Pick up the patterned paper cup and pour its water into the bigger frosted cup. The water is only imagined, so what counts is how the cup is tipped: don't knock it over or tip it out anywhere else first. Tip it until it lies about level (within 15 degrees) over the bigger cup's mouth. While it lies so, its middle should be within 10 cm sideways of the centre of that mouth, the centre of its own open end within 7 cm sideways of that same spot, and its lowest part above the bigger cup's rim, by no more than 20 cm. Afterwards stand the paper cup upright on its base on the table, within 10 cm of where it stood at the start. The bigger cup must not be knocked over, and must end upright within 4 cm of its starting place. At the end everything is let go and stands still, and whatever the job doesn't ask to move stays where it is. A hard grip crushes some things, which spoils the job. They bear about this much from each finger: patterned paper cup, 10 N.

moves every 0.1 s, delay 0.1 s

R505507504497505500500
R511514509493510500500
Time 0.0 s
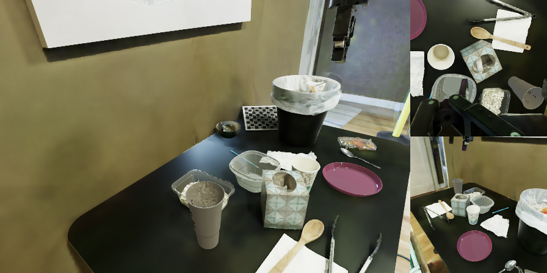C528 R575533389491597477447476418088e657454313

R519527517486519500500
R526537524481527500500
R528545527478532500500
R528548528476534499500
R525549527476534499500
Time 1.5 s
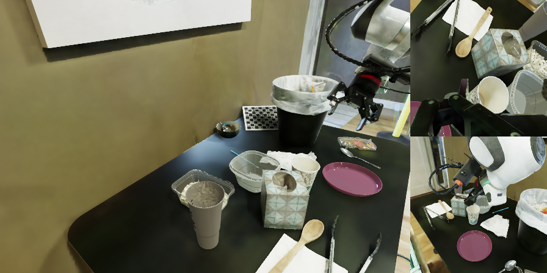C528 R598583408441563450419456540088e635461352

R506551519474533499500
R504552517474533500500
R503553516474533500500
R501553514474532501500
R498553512475532501500
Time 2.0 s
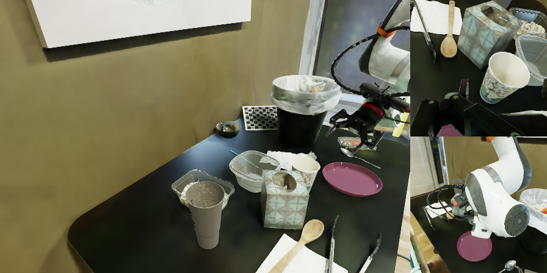C528 R601603412422550463446474580088e630472370

R496547510478528501500
R495541508480525501500
R492529506485518502500
R490519506488514502500
R487510505493509502500
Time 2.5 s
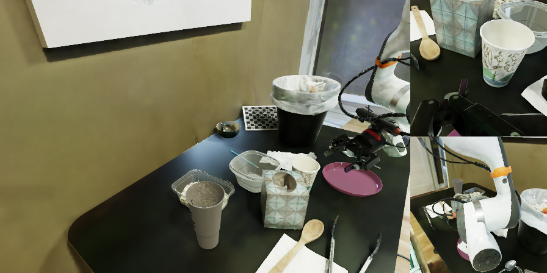C528 R600621413412543479474495596088e628484381

R485504505495505502500
R486501504497503502500
R488501504498502501500
R492501505498502500500
R496501505498502500500
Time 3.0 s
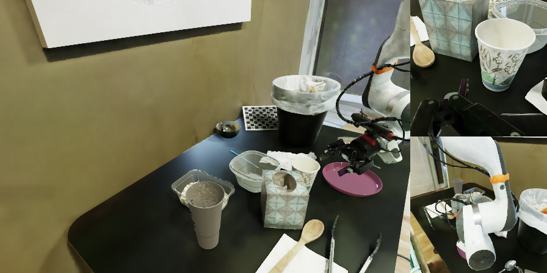C528 R596623413411541481478498598088e627487383

R497501505
R498501505
R498501505
R498501505
R498501505
R499501504
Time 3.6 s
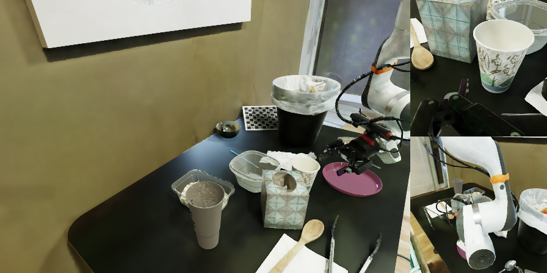C528 R595623413411541481479499598088e627487383

R500501503
R501501502
hold
hold
hold
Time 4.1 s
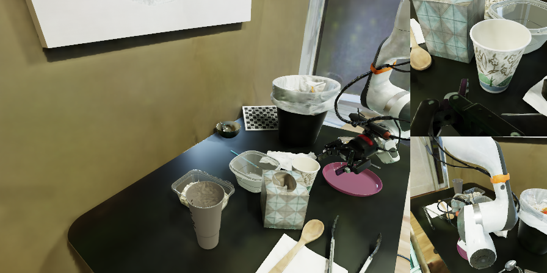C528 R595623414411541481480500598088e627487383

hold
hold
hold
R491506497
R482513496
R470519493
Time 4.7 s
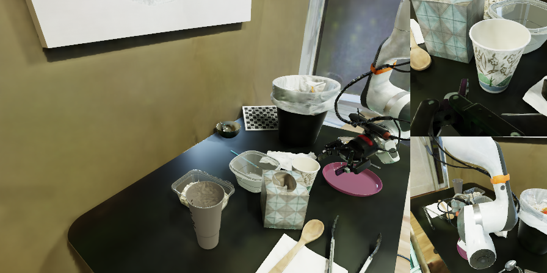C528 R594624414410540482480500598088e626488384

R462523491
R460522490
R461520489
R469515491
R476510493
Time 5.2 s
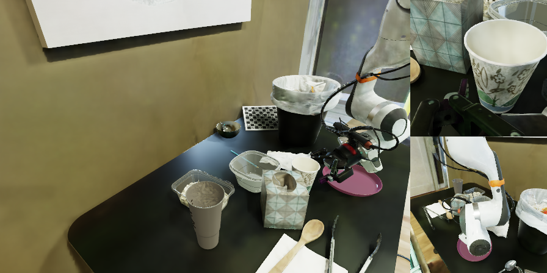C528 R579631411410540482481502598088e622491385

R483506495
R487504496
R490503497
R492503497
R495503497
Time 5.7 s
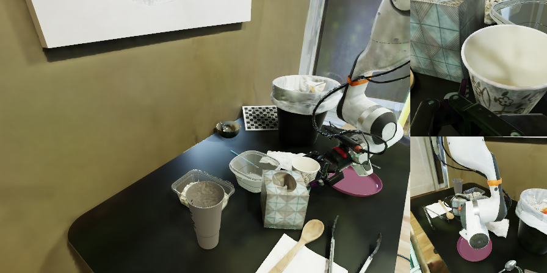C528 R574632410410539482481502598088e619492384

R497503497
R499503497502499499492
R499502498502499499492
R500502497502499499495
R501502498
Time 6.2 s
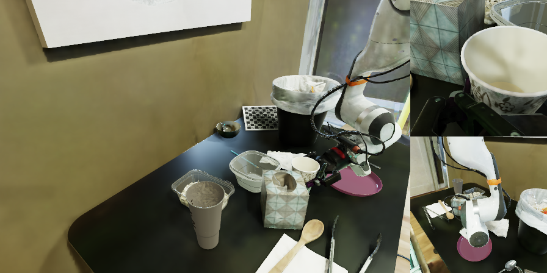C528 R573632410410540482480501598080e618492384

R502501498
R503500499
R503499499
R502499499
R501498498
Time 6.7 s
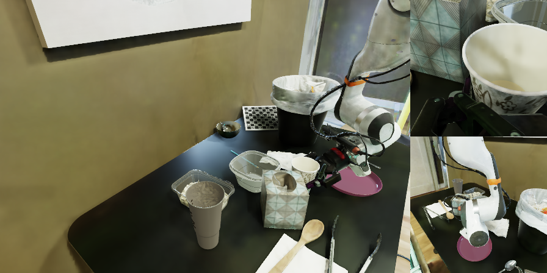C528 R573633410411541481480500598081e617492384

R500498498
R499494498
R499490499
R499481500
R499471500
